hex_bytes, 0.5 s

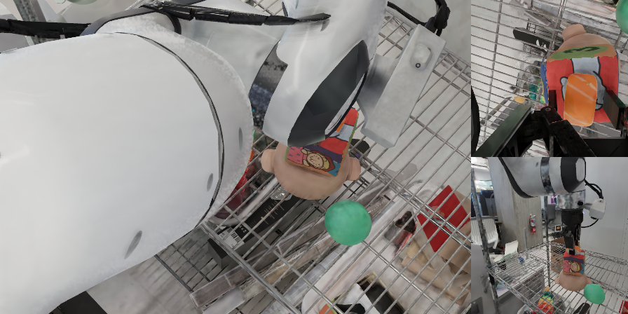R 123 681 420, 11 98 18, -48 21 -85, 53. Camera 837, 0 89 46, 100 0 0

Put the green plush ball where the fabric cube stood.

81980E732800800800696
